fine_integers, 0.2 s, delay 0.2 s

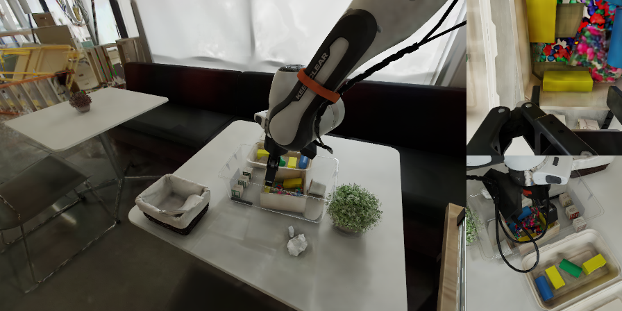R 562 -16 70, 15 0 -99, -39 92 -6, 71. Camera 270 473 542, 56 -61 -56, -77 -64 -7
56212,-1551,6985,-6074,29345,-517,7116

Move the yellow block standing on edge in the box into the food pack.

56081,-1756,4721,-6227,29304,-624,7049
